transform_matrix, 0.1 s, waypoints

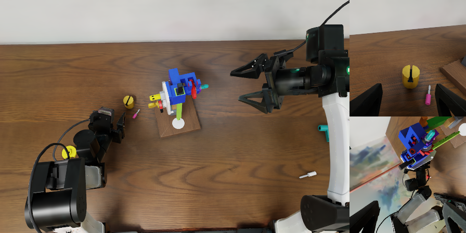R 351 -120 373, 24 80 -54, -50 -38 -78, 69. L 403 229 98, 92 -27 -27, -28 -96 2, 56. Camera 50 42 932, 38 -1 -93, -3 -100 0
right matrix: 0.832 -0.499 0.243 0.351 -0.460 -0.376 0.804 -0.120 -0.310 -0.781 -0.542 0.373; gripper: 0.069
left matrix: 0.263 -0.278 0.924 0.403 -0.060 -0.960 -0.272 0.229 0.963 0.016 -0.269 0.098; gripper: 0.056

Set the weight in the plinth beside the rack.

right matrix: 0.837 -0.491 0.241 0.351 -0.454 -0.377 0.808 -0.120 -0.306 -0.785 -0.538 0.373; gripper: 0.070
left matrix: 0.262 -0.335 0.905 0.432 -0.089 -0.942 -0.323 0.218 0.961 0.004 -0.277 0.036
